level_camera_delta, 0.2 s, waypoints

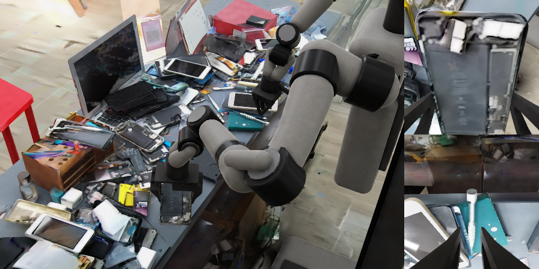R 185 934 1217, -13 99 7, -50 0 -86, 20. L -63 921 842, -5 100 -1, 100 5 -2, 76. Camera 1002, 0 65 76, 100 0 0

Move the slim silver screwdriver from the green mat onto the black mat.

R497501500500502500501 L500500500500500500483
